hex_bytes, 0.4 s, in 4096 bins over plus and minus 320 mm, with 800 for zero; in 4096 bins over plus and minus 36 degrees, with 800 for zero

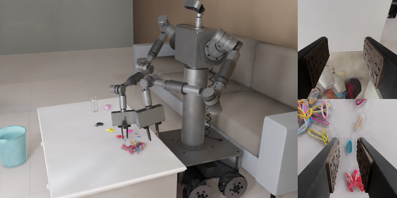R -149 865 1688, 4 99 -14, -98 1 -22, 19. L 26 738 1435, 16 99 -6, 90 -12 41, 40. Camera 897, 0 34 94, 100 0 0

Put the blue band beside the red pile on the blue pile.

7E37FE8767FE8057FBC0A8008008008008008007E0
